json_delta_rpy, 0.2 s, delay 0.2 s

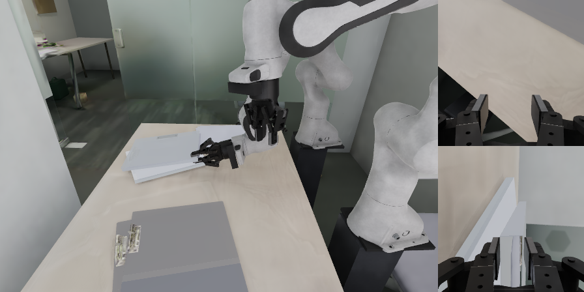R 565 -32 74, 97 3 -25, 25 1 97, 22. L 359 243 311, -10 14 -99, 56 -81 -17, 40. Camera 508 851 636, -3 -86 -50, -100 4 0

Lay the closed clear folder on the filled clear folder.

{"right": {"position": {"x": -0.5, "y": 0.5, "z": -6.0}, "rotation": {"roll": 0.0, "pitch": 1.8, "yaw": 0.0}, "grip": 0.00}}
